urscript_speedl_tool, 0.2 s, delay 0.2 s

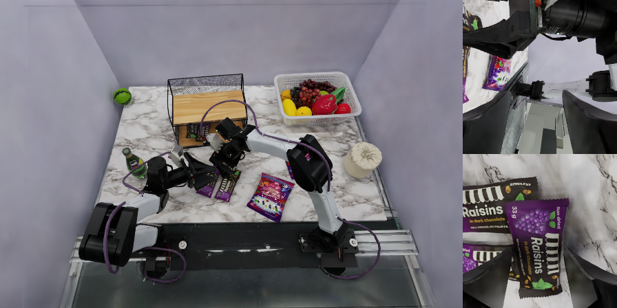R -22 930 476, -47 88 0, 37 20 91, 61. L -70 815 400, 87 17 47, 12 -98 13, 61. Camera 954, 0 86 51, 100 0 0

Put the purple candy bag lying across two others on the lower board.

speedl(in_tool([0.000, 0.006, -0.006, 0.01, -0.02, -0.01]), a=5) # right
rq_move(118) # right
speedl(in_tool([0.000, 0.000, 0.000, 0.00, 0.00, 0.00]), a=5) # left
rq_move(71) # left
